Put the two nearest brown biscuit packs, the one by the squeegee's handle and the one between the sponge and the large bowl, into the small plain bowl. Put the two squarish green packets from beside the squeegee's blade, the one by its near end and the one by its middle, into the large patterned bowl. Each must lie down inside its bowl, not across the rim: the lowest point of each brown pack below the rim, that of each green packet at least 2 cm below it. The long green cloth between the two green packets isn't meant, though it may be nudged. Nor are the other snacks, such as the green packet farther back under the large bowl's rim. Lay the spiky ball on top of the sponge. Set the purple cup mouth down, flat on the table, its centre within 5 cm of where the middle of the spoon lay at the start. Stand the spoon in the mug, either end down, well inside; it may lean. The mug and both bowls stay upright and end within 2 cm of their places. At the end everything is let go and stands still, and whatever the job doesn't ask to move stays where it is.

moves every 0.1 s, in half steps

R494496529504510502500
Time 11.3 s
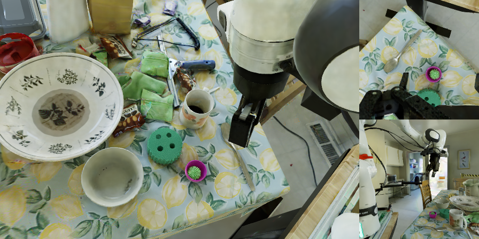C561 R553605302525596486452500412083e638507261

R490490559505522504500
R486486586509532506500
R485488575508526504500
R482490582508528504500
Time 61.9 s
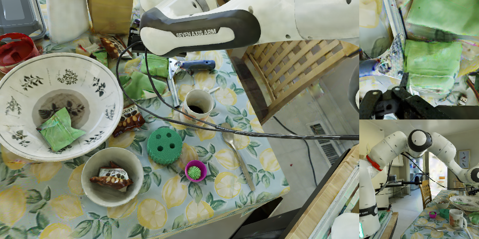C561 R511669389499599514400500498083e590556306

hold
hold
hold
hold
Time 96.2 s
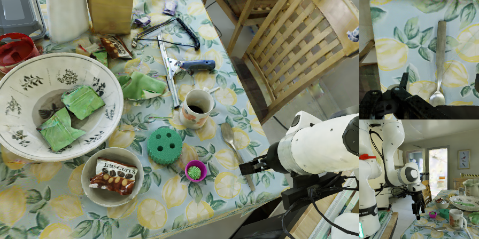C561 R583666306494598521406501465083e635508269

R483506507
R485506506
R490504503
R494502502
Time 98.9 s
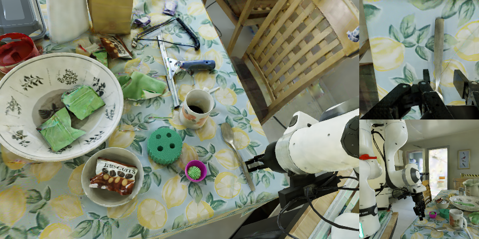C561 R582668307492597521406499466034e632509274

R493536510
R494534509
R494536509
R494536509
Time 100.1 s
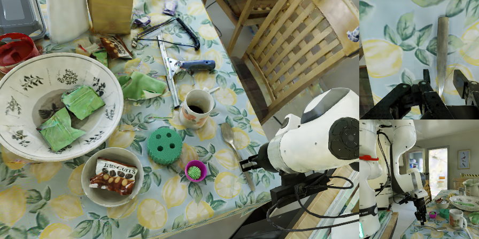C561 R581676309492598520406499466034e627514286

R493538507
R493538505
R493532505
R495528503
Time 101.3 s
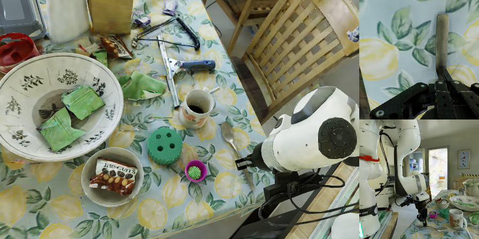C561 R580679310492598520406499467000e624516290

R504512495
R504512495
R504512495
R500500500500500500500
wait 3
R500498500500500500534
R500496500500500500534
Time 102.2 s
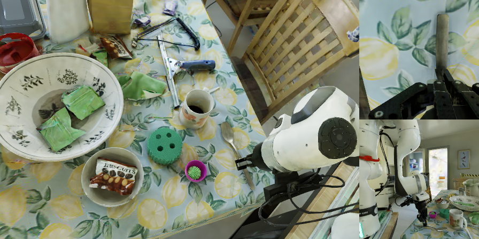C561 R580679310492598520406499467007e624516290

R500496500500500500531
R499496498500500500522
R500500497500500500513
R499506496500500500505
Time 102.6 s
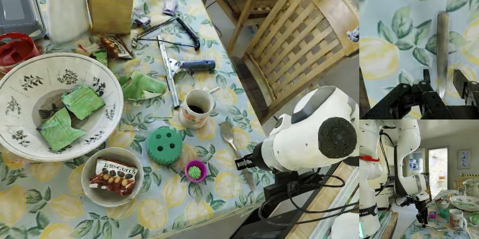C561 R580679310492598520405499467034e624517291

R499512496
R499518496
R498514497
R495510496
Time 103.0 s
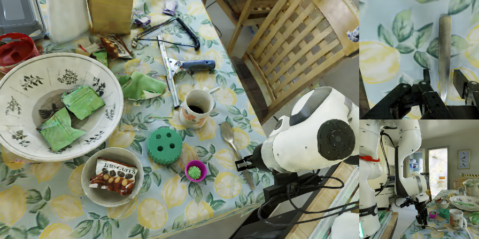C561 R581681310492598520405499468034e623517292

R493506497
R494502499
R496500498501498502466
R496500498501498502466
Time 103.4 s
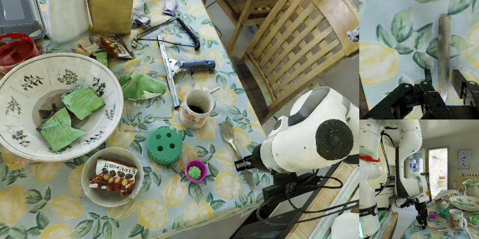C561 R580681310492598520405499468025e623518293

R496500498500498500470
R496500498500500500479
R499500498500500500485
R499500498500500500486
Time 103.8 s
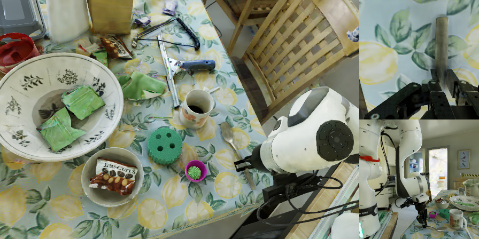C561 R580681310492598520406499467014e623518293

R500500500500500500486
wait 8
R498480501502496499490
R495460503503492498490
R492440506505488497490
R495422506507484495490
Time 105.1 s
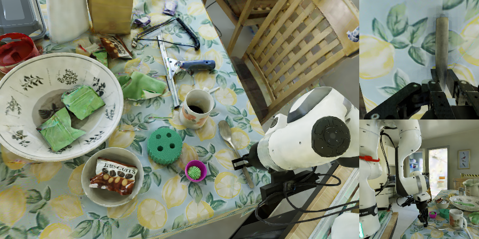C561 R578679311493598520406500466014e624517290

R498410504509482496490
R502404503510480497490
R506402501510480497490
R508404501510480497490
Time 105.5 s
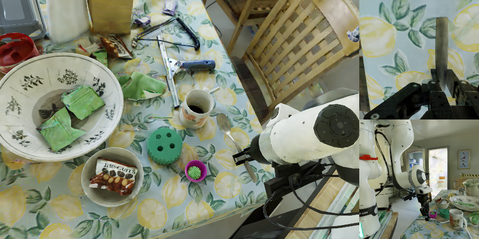C561 R575669312494598521409503460014e629511278

R508404501510480497490
R510406503512478496490
R509408506514478495490
R509410509512478496490
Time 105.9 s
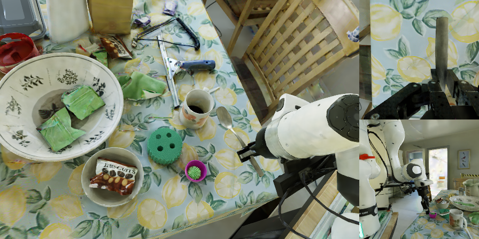C561 R574659313495597524412507452014e637507264

R505418514513474493490
R502424516513470493490
R498436521515462490490
R493444525515456487490
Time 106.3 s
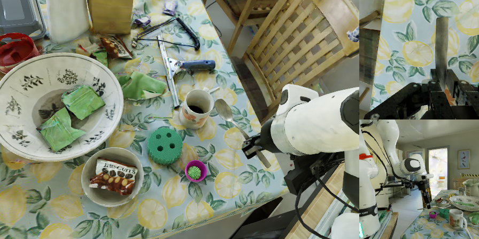C561 R573650315495596529420514441014e644506257

R489452530517452483490
R484454536519448482490
R481456538519448479490
R479456540521448478490
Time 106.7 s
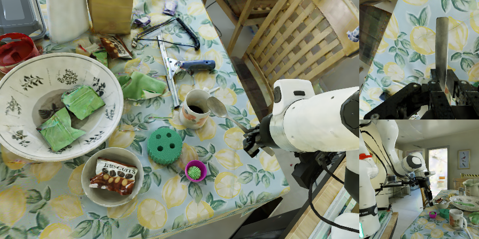C561 R571646318496594535437525426014e645506255

R477456541520448476490
R477458541521446475490
R477458541520448473490
R477460541519448472490
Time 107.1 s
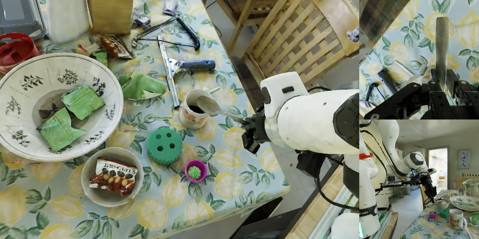C561 R568641323498590543460538417014e645506255

R477462541518448470490
R476462542518448470490
R476466542517450468490
R475468540516450467490
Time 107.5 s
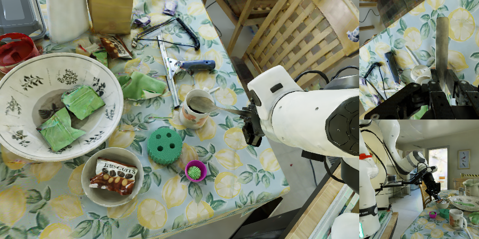C561 R566637327499587550486550414014e644506255

R473468541516452467490
R472468540514452465490
R472468540514452465490
R472468540513452464490
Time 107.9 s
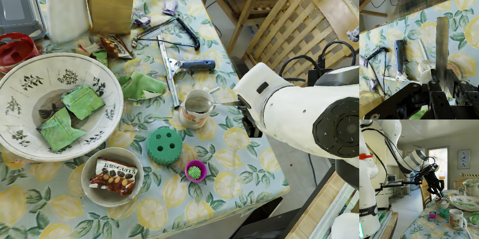C561 R563633332501583556512556418014e643506256

R472470540515452462490
R471470538515454462490
R471470538514454461490
R471470535514456461490
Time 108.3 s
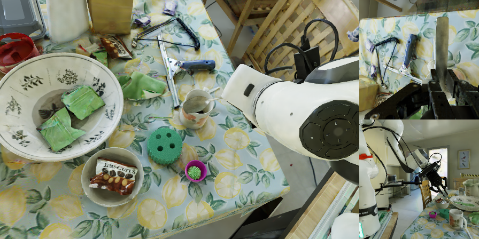C561 R559629337503578563539557427014e641506257

R470468536513456459490
R470468536514456458490
R470468536514458458490
R471470535513458456490
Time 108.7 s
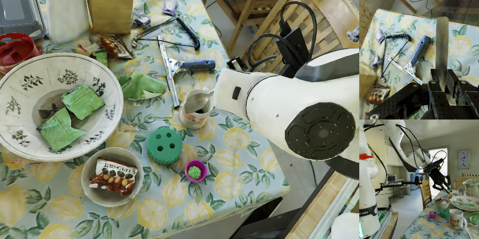C561 R556625342504573568562552441014e639507259

R470474536513460456490
R470476536512460455490
R466484539512460455490
R465490540511462453490
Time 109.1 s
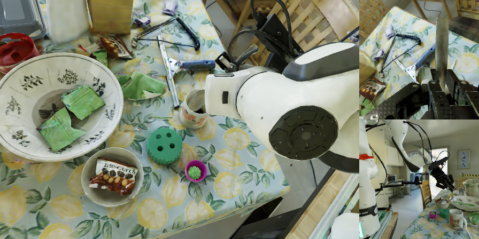C561 R553622347505567574581540457014e636507262

R461498542511462453490
R460504543512464452490
R458506545511464450490
R458508545511466450490
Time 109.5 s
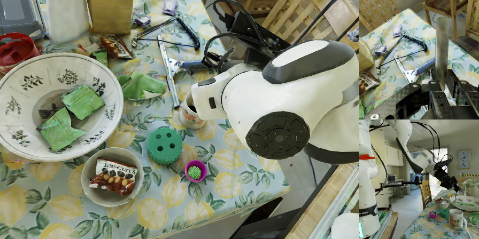C561 R549622352507561579594523474014e630508267

R461508542509468454490
R463506538509472457490
R470504531507478465490
R476502525505482472490
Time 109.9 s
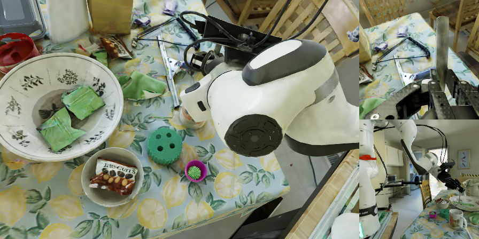C561 R545624357508556582599506486014e625510272

R482500516502488482490
R487496509501492487490
R492510503501494492490
R494526499503494493490
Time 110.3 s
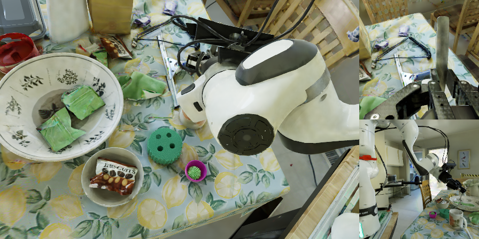C561 R543625358508556583599502489014e623511273

R495544496503496493490
R497554495
R497558495
R494558495
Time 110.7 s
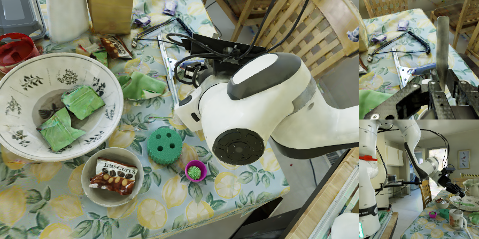C561 R544633357509555583599500490014e619513277

R492556496
R492554496
R492538499
R493534500
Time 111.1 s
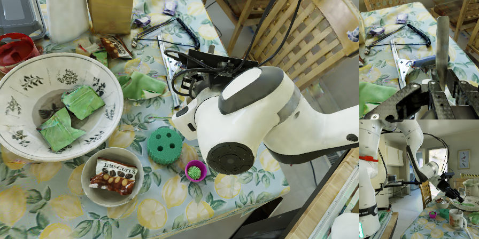C561 R544641355509556583599499490014e615516280

R491530501
R493528500
R494522502
R494518502
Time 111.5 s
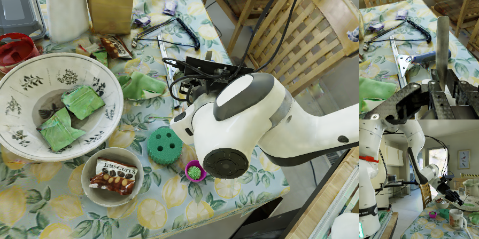C561 R543645355509556583599499490014e612518282

R494516502
R494516502
R496516501
R497516502
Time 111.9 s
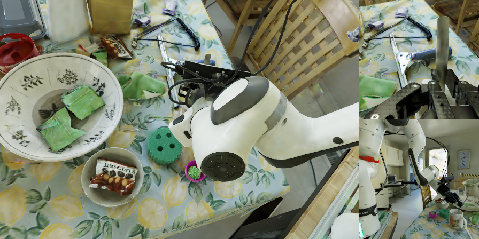C561 R543648354509556583599500490014e611519283

R497516502
R495510503
R496504505
R496500505
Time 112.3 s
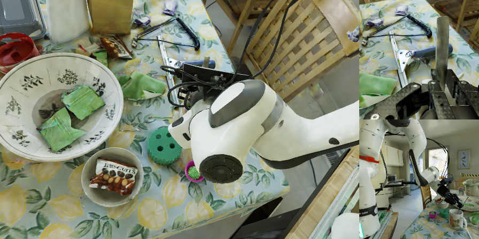C561 R543649354509556583599500490014e610520284

R496498505
R498498504
R498498504
R498498504
hold
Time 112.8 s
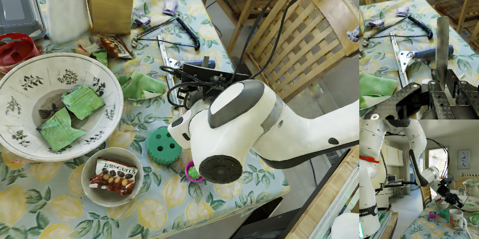C561 R543649355508555583600500490014e609520284

hold
hold
hold
hold
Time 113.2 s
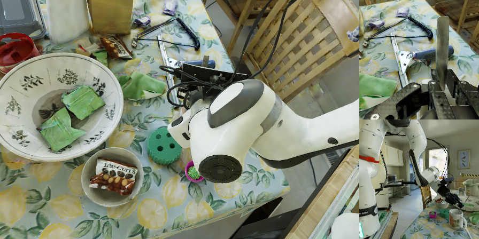C561 R543649355508555583600500490014e609520284

R500500500498500501531
R500500500498500501531
R500500500498500501530
R502502499498500501521
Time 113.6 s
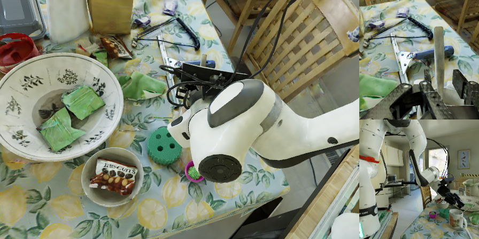C561 R543649355508555583600500490036e609520284

R502502499500500500513
R502502499500500500505
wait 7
R499482478
R498462460
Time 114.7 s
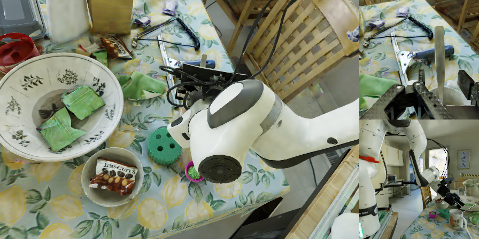C561 R542649354508555583600500491045e609520283

R498452432500496500538
R506444412500494500538
R518450398503490500535
R529460393504488499526
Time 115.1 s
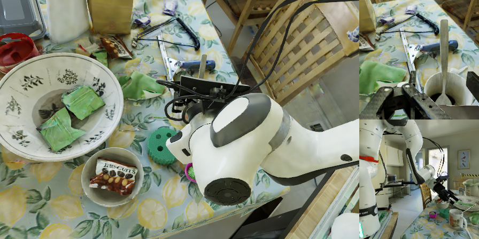C561 R539646343502555583600501496070e612517278

R535472404506490501518
R537482404507488500509
R537488407508488501500
R535490404508484501500
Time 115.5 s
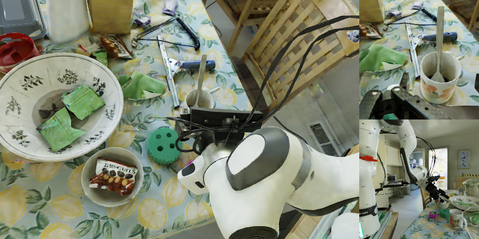C561 R542646329496554584600502504083e614514272

R528486429508488501500
R524486431511486502500
R522486428512484503500
R521490416512482503500
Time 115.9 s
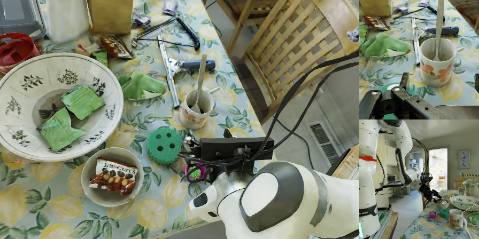C561 R544647317489551585599502511083e615513268

R520488434511486502500
R518486433512486503500
R519488430512484503500
R520492417515482504500
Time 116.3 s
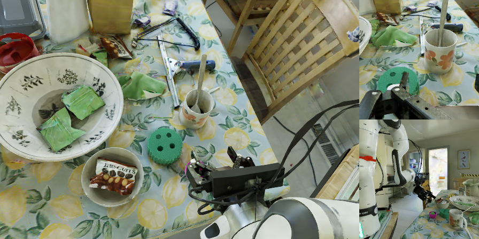C561 R546648306482547586598503519083e614513264

R518490436512486503500
R518506436514486502500
R516522437514486502500
R515528442513488501500
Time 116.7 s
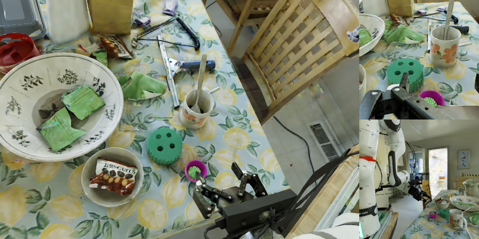C561 R548649296474541587596503528083e612515261

R510554451513484501500
R504570468516484501500
R503572480513486501500
R501576492512490499500
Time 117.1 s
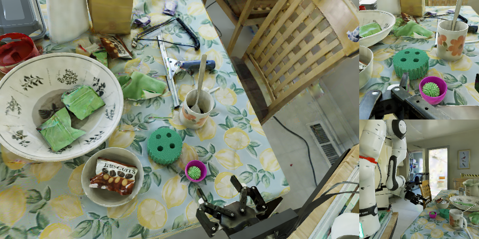C561 R549657290465536587593503537083e601521262

R496570501509494499500
R492558506509496499500
R490548507507498500500
R492538506507498500500
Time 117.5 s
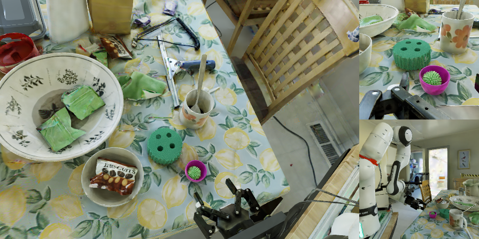C561 R549665290462533586592501540083e591529264

R493530505507498500500
R495524503507498500500
R495520503
R495520503
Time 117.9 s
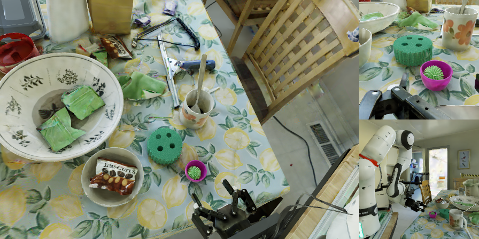C561 R548669291461531586591501541083e587533264

R496520505506498501500
R496516505
R498510504
R500506503
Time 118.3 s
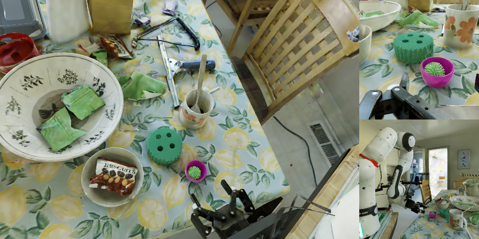C561 R548671291460531586591501542083e585536264

hold
R497498502
R498498504
hold
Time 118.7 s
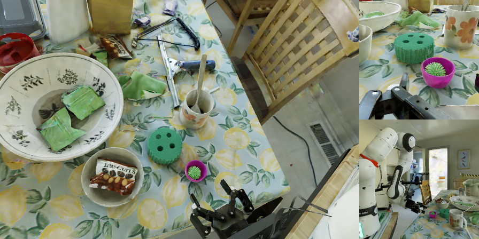C561 R548671291460530586591501542083e584536264

hold
hold
hold
hold
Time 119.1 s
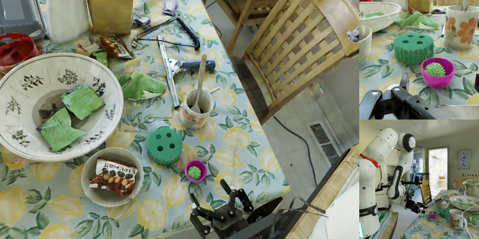C561 R548671291460529587591500542083e584537264

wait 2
R497508510499502498491
R492518520499502498491
R488526531499502498494
R484534536
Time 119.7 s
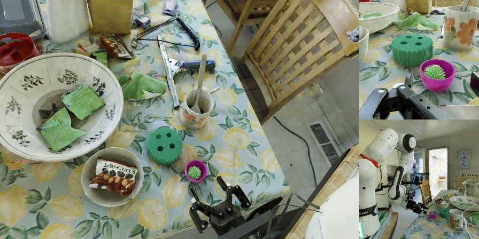C561 R547672294460528587591500541074e583538265

R489532525
R489530523
R488526521
R490520517
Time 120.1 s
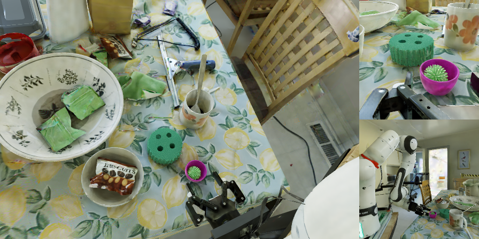C561 R545675298460527588591499541074e581541266

R491516519
R491516519
R491516519
R492516520493500497500
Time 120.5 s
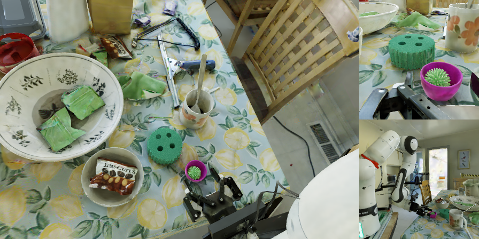C561 R544675300460527588591500541074e580542267

R492516520493500497500
R492516520493500497500
R493516515493500497500
R497516510493500497500
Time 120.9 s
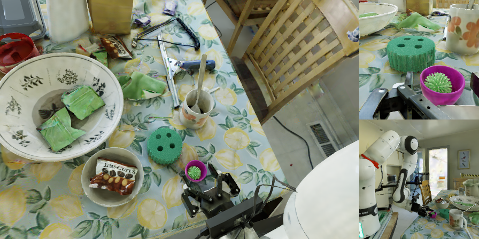C561 R543676303460526588591500541074e580542268

R498516504492500496500
R500514503492500496500
R500514503492500496500
R500512503493500497460
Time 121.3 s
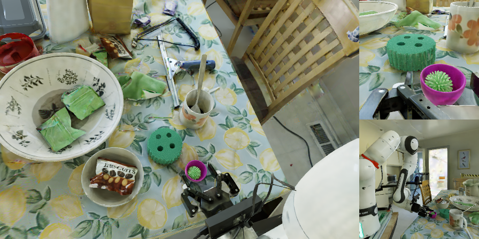C561 R543677303460527587591500542072e580542268

R500508503495500496460
R501504502498500497460
R500502500499500498460
R500500497499500498460
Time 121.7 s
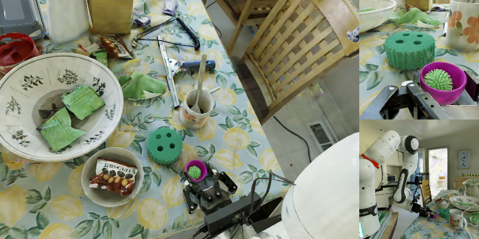C561 R543678304460529587591500541057e580542269

R500500497499500498460
R500500497499500498460
hold
hold
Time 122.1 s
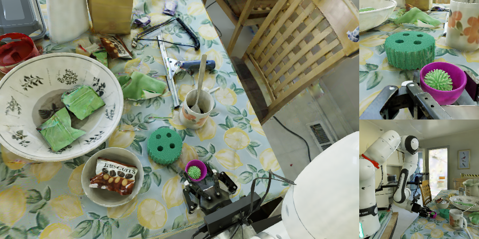C561 R543678304461529587591500541057e581542270

hold
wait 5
R500476497493500500490
R500454497488498501490
R498432497481498501490
